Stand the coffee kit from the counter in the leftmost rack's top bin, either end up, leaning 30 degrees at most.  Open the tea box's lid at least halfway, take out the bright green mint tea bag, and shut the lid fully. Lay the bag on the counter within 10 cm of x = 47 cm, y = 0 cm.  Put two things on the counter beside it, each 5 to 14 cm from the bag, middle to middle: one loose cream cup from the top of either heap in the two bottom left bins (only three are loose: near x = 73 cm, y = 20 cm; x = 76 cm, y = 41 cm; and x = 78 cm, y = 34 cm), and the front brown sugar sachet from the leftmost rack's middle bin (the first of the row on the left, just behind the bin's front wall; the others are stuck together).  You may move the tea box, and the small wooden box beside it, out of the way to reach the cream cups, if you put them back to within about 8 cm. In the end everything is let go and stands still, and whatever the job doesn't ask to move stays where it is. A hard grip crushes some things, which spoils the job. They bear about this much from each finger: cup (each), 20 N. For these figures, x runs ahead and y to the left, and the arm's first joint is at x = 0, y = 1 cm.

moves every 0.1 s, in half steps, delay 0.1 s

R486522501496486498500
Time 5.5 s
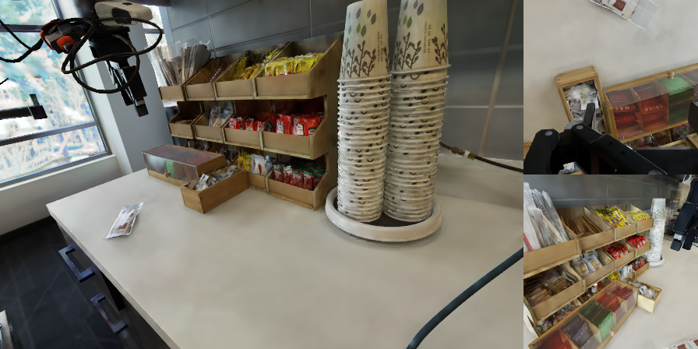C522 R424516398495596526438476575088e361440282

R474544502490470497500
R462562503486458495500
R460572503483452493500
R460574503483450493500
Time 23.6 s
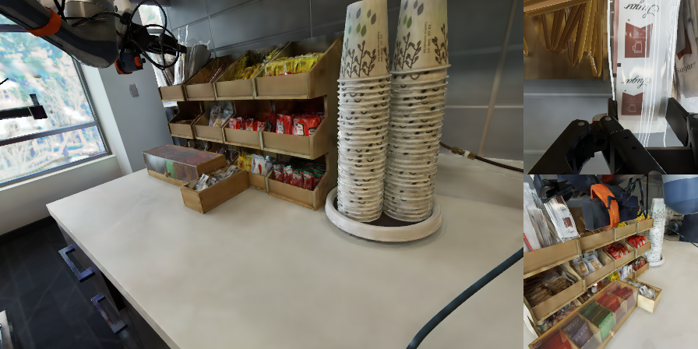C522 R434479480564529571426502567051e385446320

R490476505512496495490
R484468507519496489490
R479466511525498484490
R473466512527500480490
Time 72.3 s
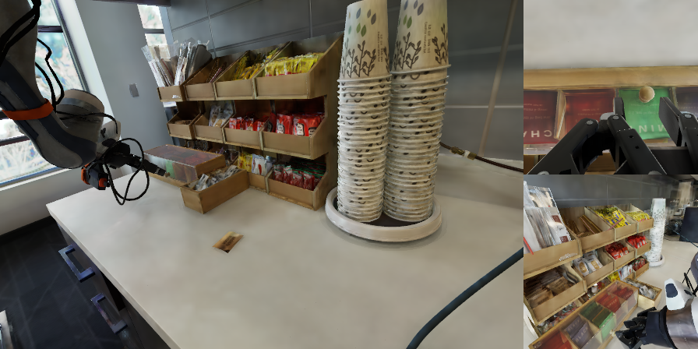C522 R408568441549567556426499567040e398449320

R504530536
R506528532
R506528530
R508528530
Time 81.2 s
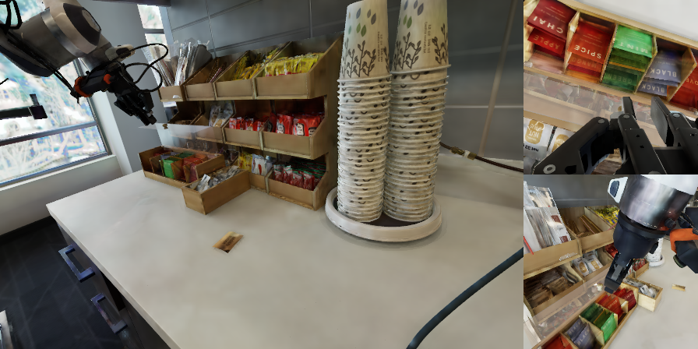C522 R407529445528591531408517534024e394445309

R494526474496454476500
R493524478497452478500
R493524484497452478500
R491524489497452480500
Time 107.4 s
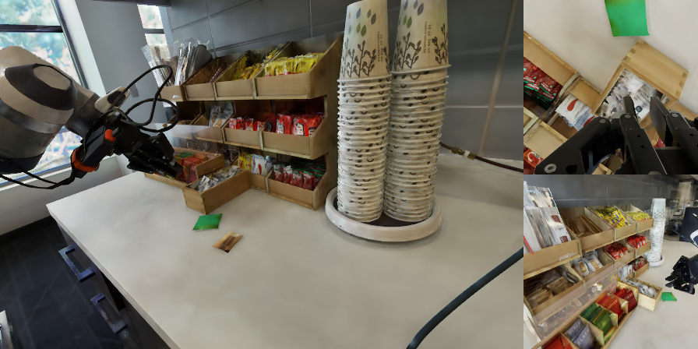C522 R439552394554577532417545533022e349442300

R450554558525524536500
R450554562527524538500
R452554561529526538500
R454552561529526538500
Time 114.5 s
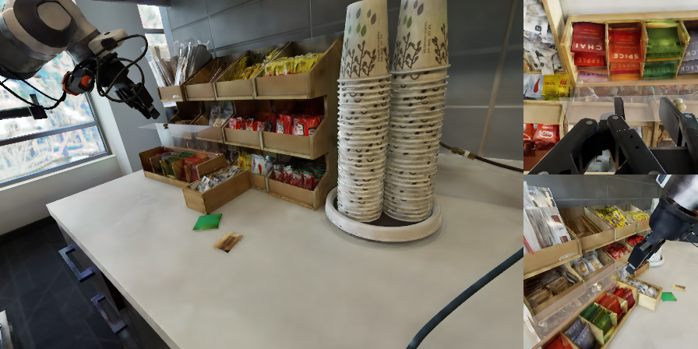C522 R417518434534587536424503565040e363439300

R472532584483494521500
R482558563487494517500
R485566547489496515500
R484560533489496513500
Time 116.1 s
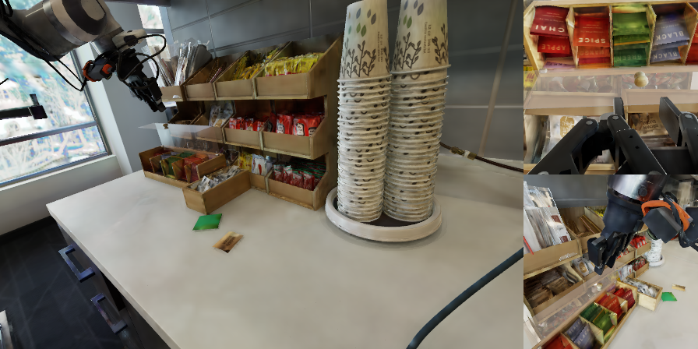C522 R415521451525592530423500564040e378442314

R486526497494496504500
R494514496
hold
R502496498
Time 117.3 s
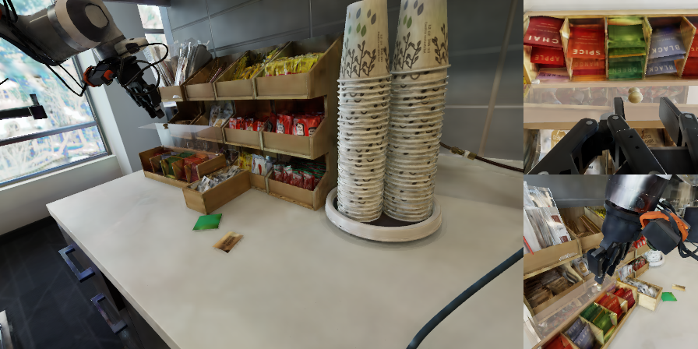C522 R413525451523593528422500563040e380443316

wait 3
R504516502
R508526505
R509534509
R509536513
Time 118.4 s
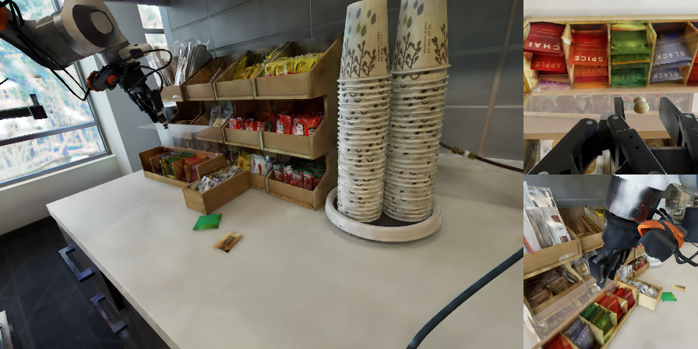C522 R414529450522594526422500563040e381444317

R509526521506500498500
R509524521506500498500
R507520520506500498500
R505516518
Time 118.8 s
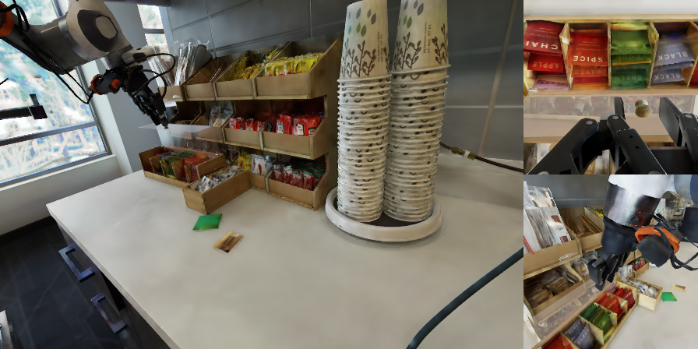C522 R415532451521594527422500562040e382444318

R503512516
R503510516504502496500
R503508514504502496500
R503510512
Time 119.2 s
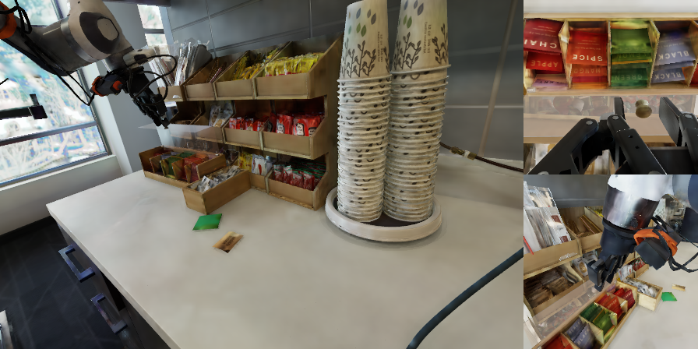C522 R415532452522594527422501562040e383445319

R501506510
R502504506
hold
hold
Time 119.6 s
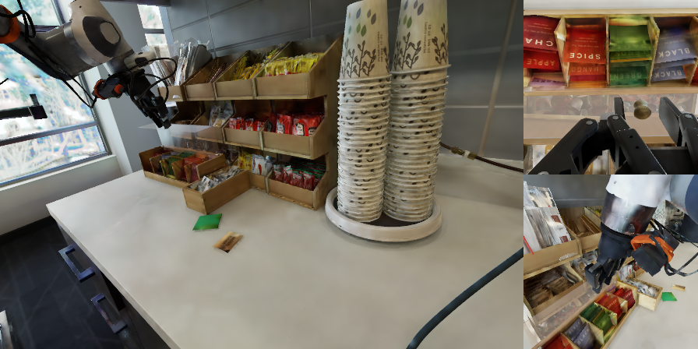C522 R415534453523593528422500563040e384445320

R500496500
R500496500
R500496500
R500496500
R500496500
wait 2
R500498498500500500460
R500498498500500500460
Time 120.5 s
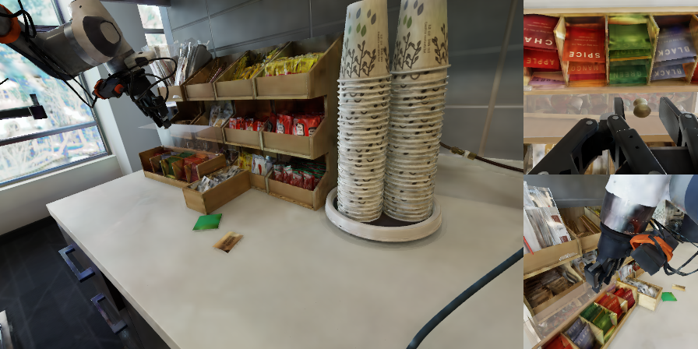C522 R415533453523593528422500563037e384445320

R500500498500500500463
R500500498500500500472
R500500498500500500482
R500500498500500500483
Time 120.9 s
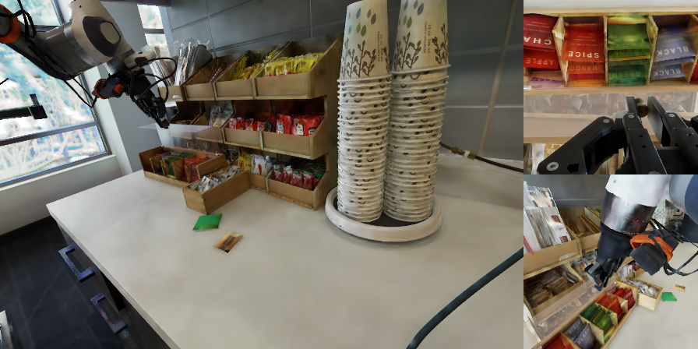C522 R415533453523593529422500563017e384445320

R500500498500500500483
R500500498500500500483
hold
hold
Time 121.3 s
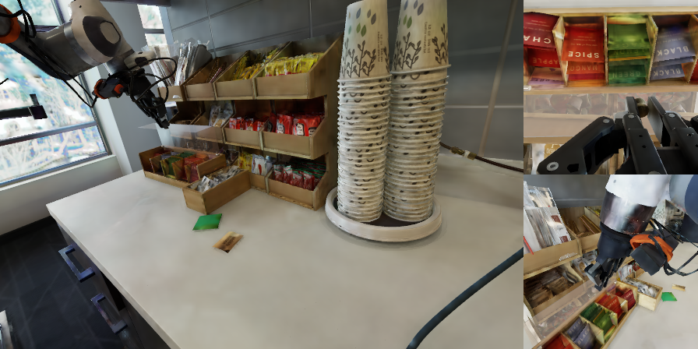C522 R415533453523593529422500563017e384445320

hold
hold
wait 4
R489512483504500498490
R478524469508500493490
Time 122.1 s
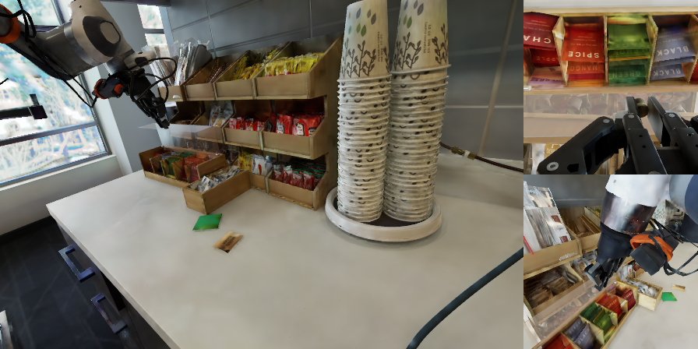C522 R415533453523593529422500563017e383445319

R469540458511500491490
R463552450513500489490
R460566449513500489490
R463574450513500489490
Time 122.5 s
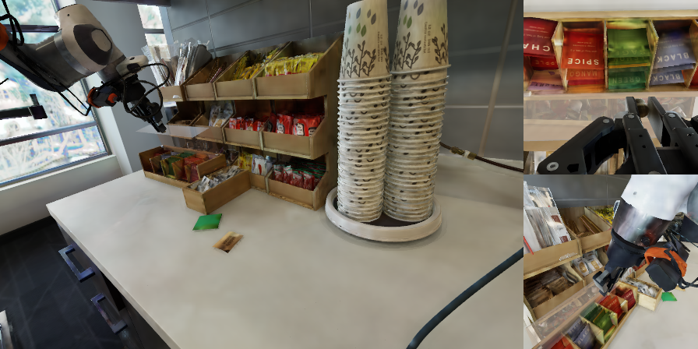C522 R412537449528589535422500563017e380443315

R467580456513500489490
R471584462513500491490
R478586471513500491490
R485584479514500493490
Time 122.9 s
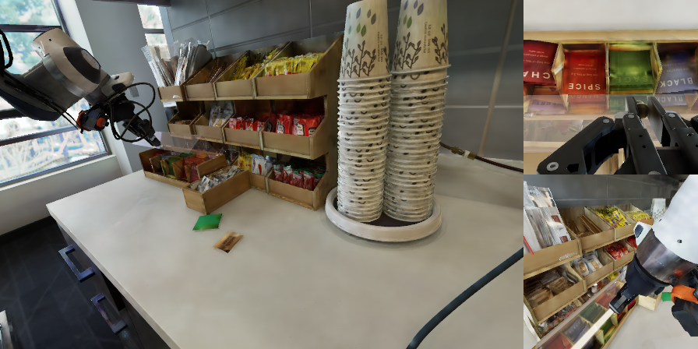C522 R407547443535584541422501563017e378442314

R491586489514500493490
R496588494512500495490
R500590502512500495490
R503586508510500497490
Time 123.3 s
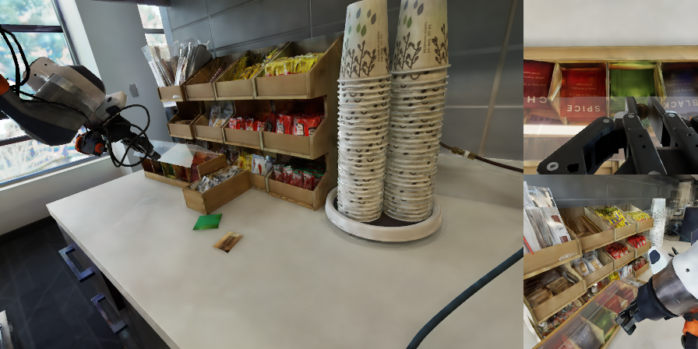C522 R406558441540578548422502563017e381443316

R503570512508500499490
R505560518508500499490
R505552522506500498490
R505542520
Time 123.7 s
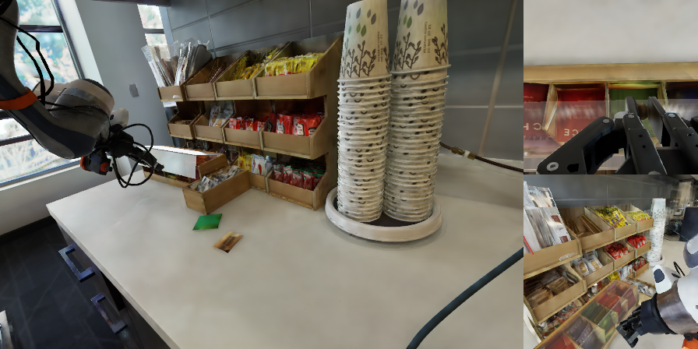C522 R407565441541575551422500562017e385446320

R505538522504502498490
R505534522
R505532522504500498490
R505530522504500498490
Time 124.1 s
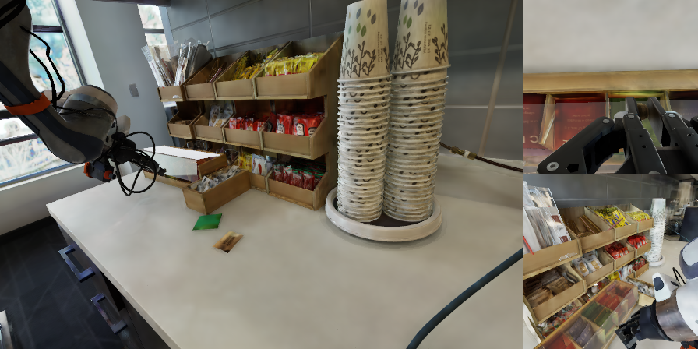C522 R408569442542574552422500563017e387447323

R508530524
R508530524504500498490
R508528524
R506524524
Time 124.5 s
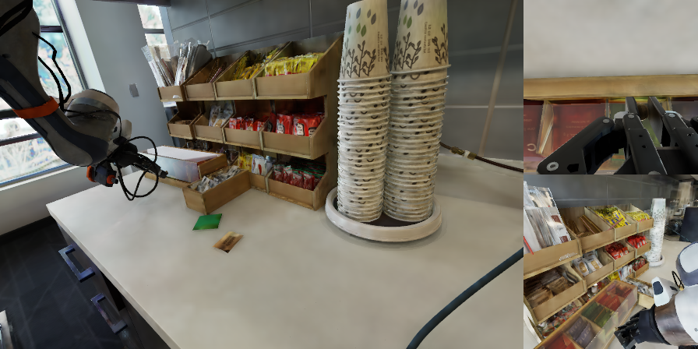C522 R408571442543573553422500563017e389448325

R505518522
R503514520
R503512518
R503510518
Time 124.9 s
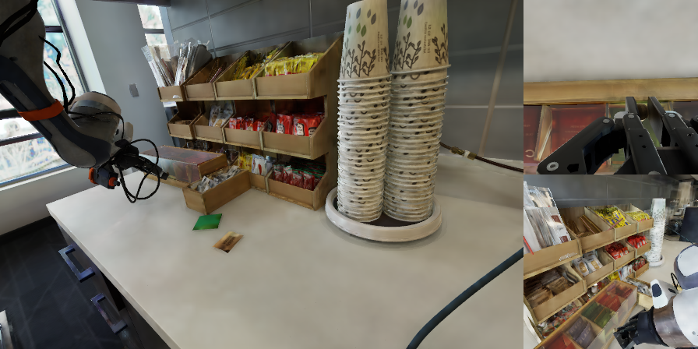C522 R408572443543573553422500563017e390449326

R503510518
R503508518
R501506516
R501504512
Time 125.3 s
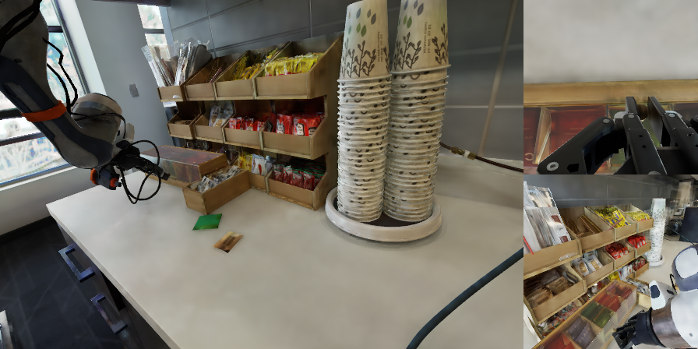C522 R409573444543572554423500563017e390450327

R498504506
R498504502
hold
hold
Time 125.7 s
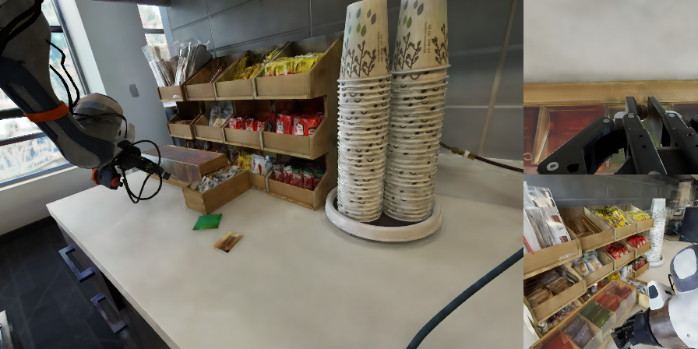C522 R409573445543572554422500563017e390450327

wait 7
R496502498
R492502495
R481502485496500502490
R470502474
R451502455492500507490
R432502439489500509490
R412502416487500511490
R399504399485498511490
R413504400485498509490
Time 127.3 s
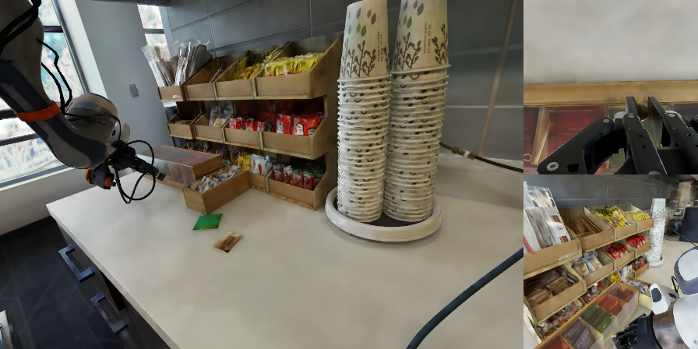C522 R402573442541575552422499563017e387449326

R416504391485498509490
R420502387483500511490
R431502394485500509490
R426502391485500509490
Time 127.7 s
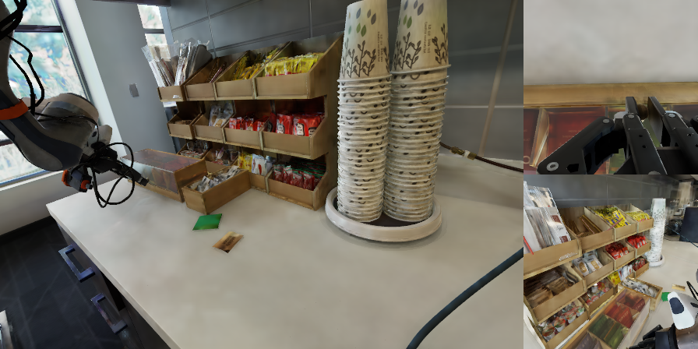C522 R391573434538579549422499563017e382445321

R424502387485500509490
R433502394486500507490
R430502390486500507490
R430502388484500507490
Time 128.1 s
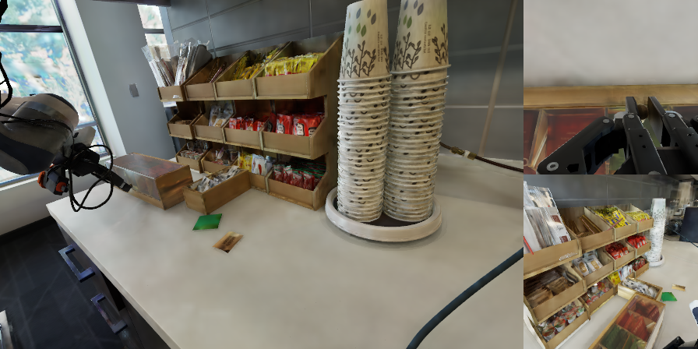C522 R381573425534583545422499562017e375442315

R443502400486500507490
R447502401488500505490
R456502407490500505490
R462500414490502503490
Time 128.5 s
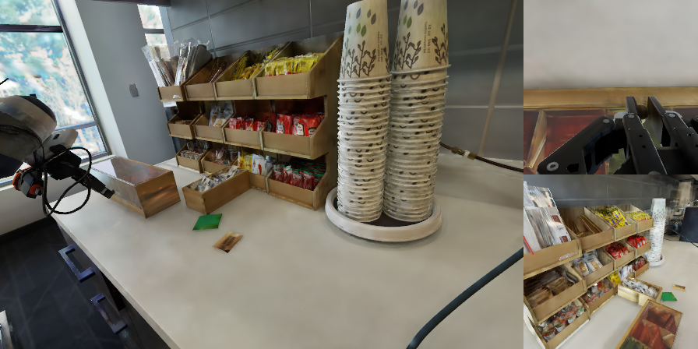C522 R372573417530586540422499562017e369441309

R473500426494502502490
R479500431494502500490
R484502437
R488502441496502500490
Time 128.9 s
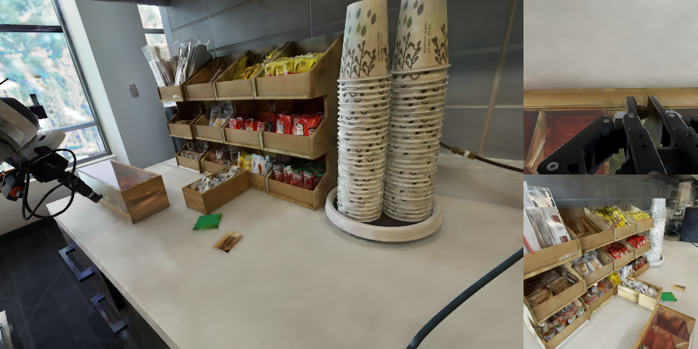C522 R367573412529588538422499562017e365440305

R490502445
R490502447496502500490
R497502450
R497502452
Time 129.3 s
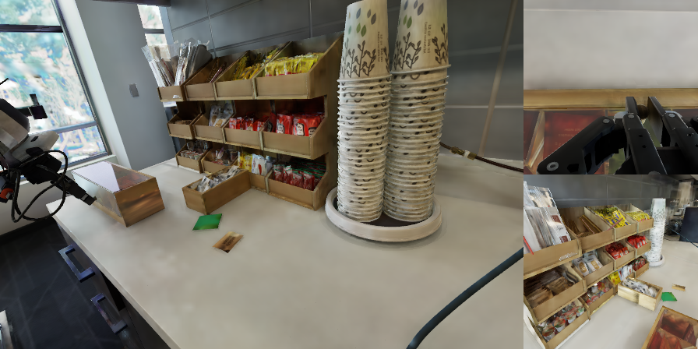C522 R365573409528589537422499562017e363440302

R497502452496502500490
R499502454
R501502456
R505504460
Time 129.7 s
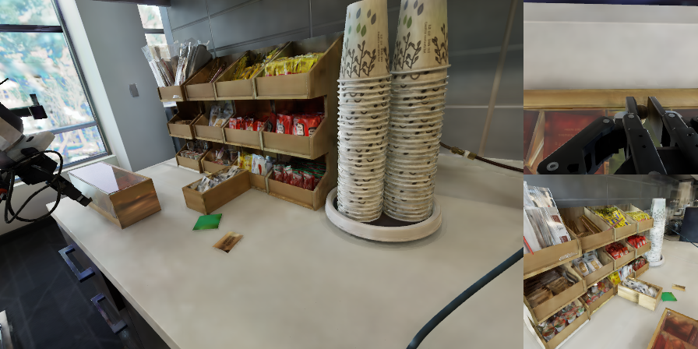C522 R363573408527589536422499562017e362439301

R509504461
R512504463
R512504463
R512504463
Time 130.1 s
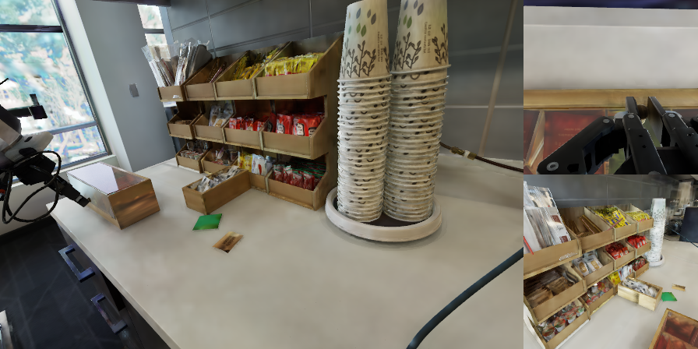C522 R363573407527589536421499562017e361439300

R512504465
R512504471
R511502481
R507500491
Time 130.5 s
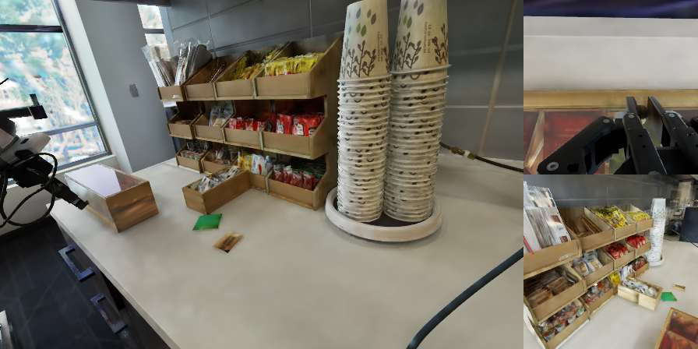C522 R364573403528589536422500562017e360439297

hold
R500500504
R500500506
R501500508
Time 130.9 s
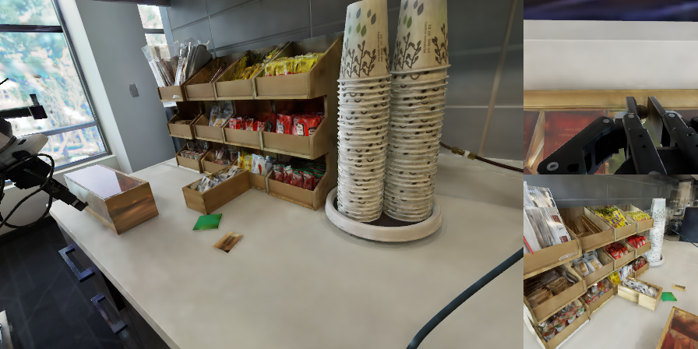C522 R364573402529589535422500563017e359439296

R501500508
R501500508
R501500508
R501500508
R501500508
R501500508
R496492502500500500520
R492484499500500500520
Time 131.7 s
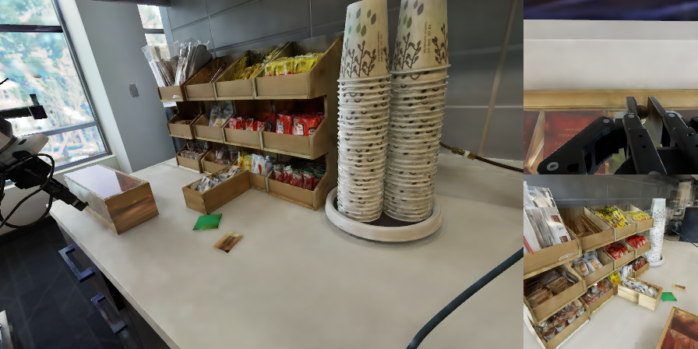C522 R364573402529589535422500563017e359439295

R487452491500502500520
R481420483500504500511
R494380494500512500500
R509350509502518500500
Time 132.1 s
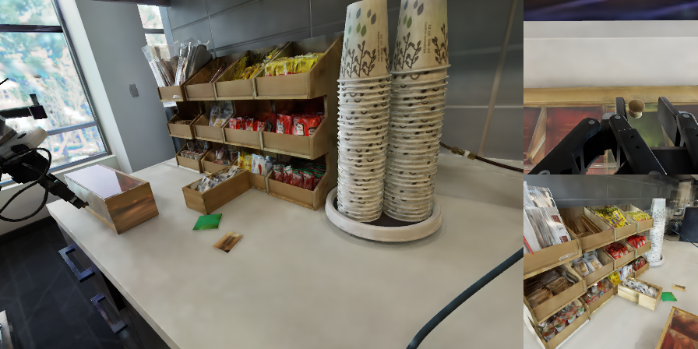C522 R363567402528591531425501566037e358439290

R534344532504526498500
R549352549504530498500
R560394558504528496500
R562430564504526496500
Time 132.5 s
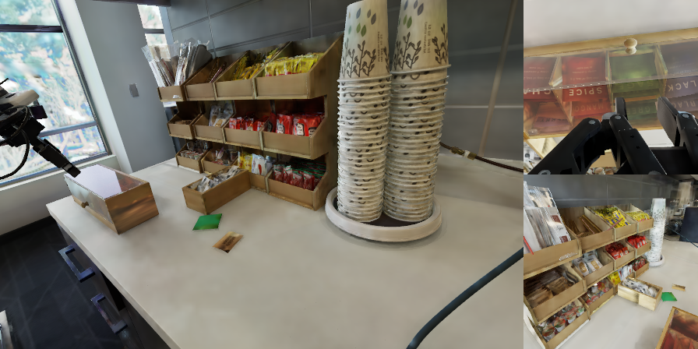C522 R369545408534589529434501575037e357440282

R567460566504524494500
R550480553504518494500
R548490559505518492500
R548492563507520491500
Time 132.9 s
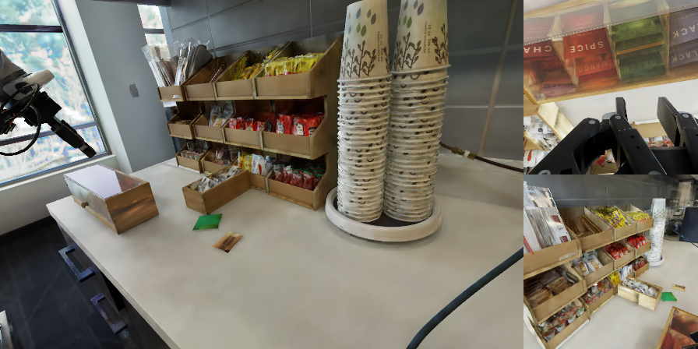C522 R378540416539588527441501581037e358439288

R557490572507522489500
R546492561505518492500
R549492565507518491500
R553492569507518489500
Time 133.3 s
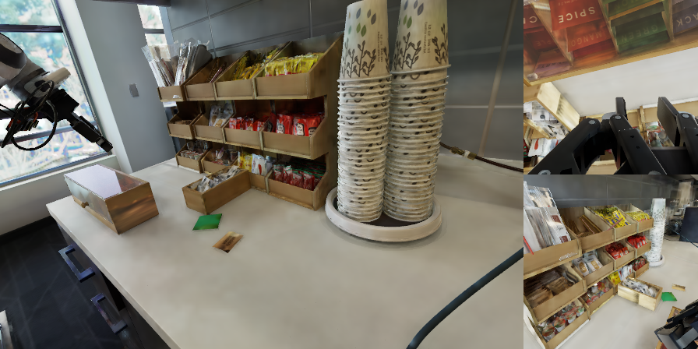C522 R387539424544586525448502586037e361439297

R559490574509520487500
R546492563507516489500
R547498567507518489500
R551500571509518489500
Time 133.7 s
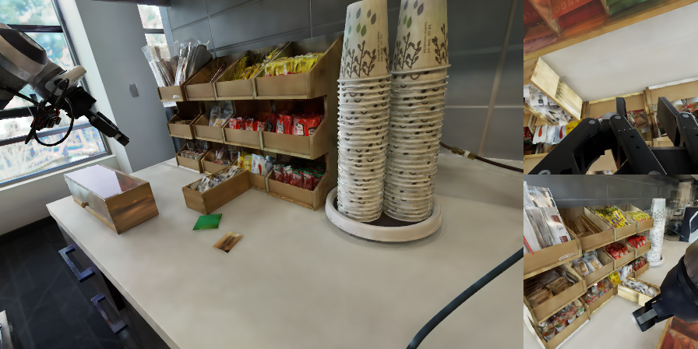C522 R395538432551583523455502589037e367440306

R559502576509520487500
R547504565509516489500
R549512565509518487500
R551518569509518485500
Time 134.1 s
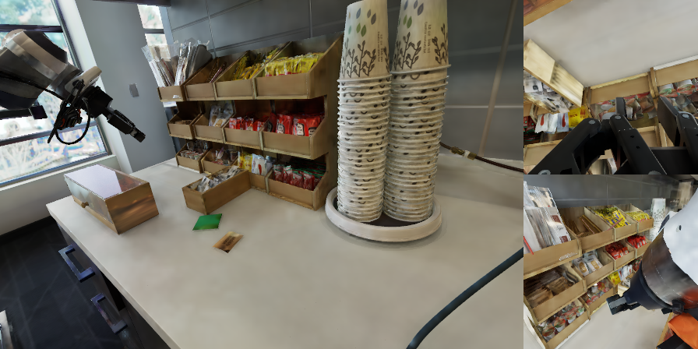C522 R404538439557579521463502593037e374442315

R557520574509520483500
R561530578509520483500
R561538578511520481500
R557542576511520481500
